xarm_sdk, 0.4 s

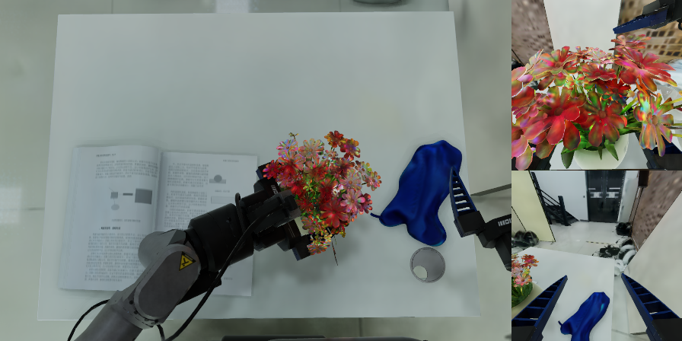R 338 -326 242, 93 24 -28, 25 -97 2, 102. L 318 -92 135, 38 -89 -27, -92 -39 1, 98. Camera 172 23 1043, 21 0 -98, -2 -100 0
right.set_servo_cartesian([337.8, -325.7, 242.0, 176.9, -73.7, 17.6])
right.set_gripper_position(850)
left.set_servo_cartesian([318.5, -91.6, 135.3, 178.7, -74.6, -65.7])
left.set_gripper_position(819)

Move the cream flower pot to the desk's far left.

left.set_servo_cartesian([321.1, -88.8, 147.5, 180.9, -74.9, -67.7])
left.set_gripper_position(476)
